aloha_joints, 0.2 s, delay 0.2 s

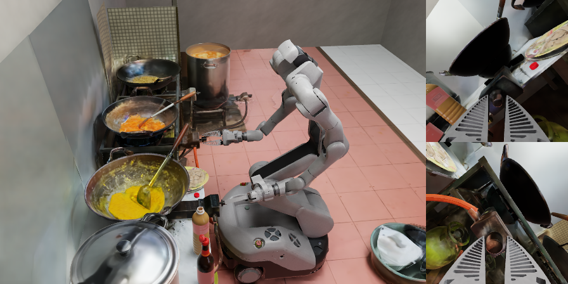R joints -82 -14 8 -64 -48 33 -39, 379 -400 55, 98 -14 -10, 0 -58 82, 42. L joints 93 -5 4 -76 58 -26 46, 316 189 61, 99 12 -12, 0 -71 -71, 33. Camera 534 1568 1382, -9 -82 -56, -99 11 0
[1.630, -0.080, 0.066, -1.329, 1.013, -0.446, 0.801, 0.27, -1.437, -0.237, 0.140, -1.121, -0.834, 0.578, -0.683, 0.35]

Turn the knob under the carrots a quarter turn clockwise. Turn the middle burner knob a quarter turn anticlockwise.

[1.629, -0.079, 0.066, -1.328, 1.013, -0.446, 0.800, 0.14, -1.431, -0.235, 0.137, -1.109, -0.837, 0.580, -0.699, 0.23]
